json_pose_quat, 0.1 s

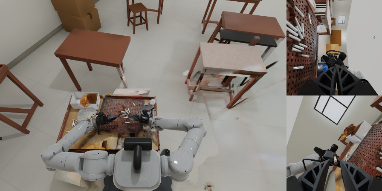R 395 82 172, 19 98 9, 57 -4 -82, 21. L 397 176 171, 36 -93 -3, 2 -2 100, 3. Camera -129 -11 1255, 56 -1 -83, 1 -100 2
{"right": {"position": [0.395, 0.082, 0.172], "rotation": [0.680, -0.662, -0.134, -0.285], "gripper": 0.021}, "left": {"position": [0.397, 0.176, 0.171], "rotation": [0.685, 0.704, 0.136, 0.127], "gripper": 0.003}}

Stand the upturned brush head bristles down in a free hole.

{"right": {"position": [0.397, 0.083, 0.174], "rotation": [0.680, -0.661, -0.134, -0.288]}, "left": {"position": [0.398, 0.171, 0.172], "rotation": [0.698, 0.692, 0.139, 0.124], "gripper": 0.000}}
